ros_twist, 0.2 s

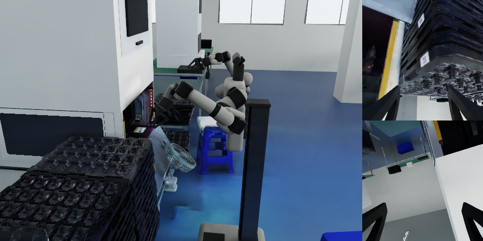R 280 -248 397, 93 -1 -38, 12 95 28, 89. L 375 458 268, 51 27 -82, -46 89 1, 55. Camera 66 1790 782, 13 -93 -34, -99 -13 0

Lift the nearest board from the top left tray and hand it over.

right_twist: {linear: {x: 0.000, y: 0.000, z: 0.000}, angular: {x: 0.00, y: 0.00, z: 0.00}}
right_gripper: {position: 0.089}
left_twist: {linear: {x: 0.018, y: 0.091, z: 0.000}, angular: {x: -0.01, y: -0.02, z: 0.18}}
left_gripper: {position: 0.056}
